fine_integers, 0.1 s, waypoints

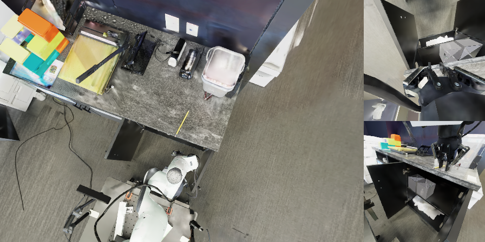R 629 -75 438, 33 -2 -94, 16 99 4, 30. Camera 574 -81 1833, 16 7 -98, 40 -92 0
62939,-7485,43821,2352,27971,170,3015

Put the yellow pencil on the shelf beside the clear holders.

65554,-2867,44547,1661,26454,-236,2981
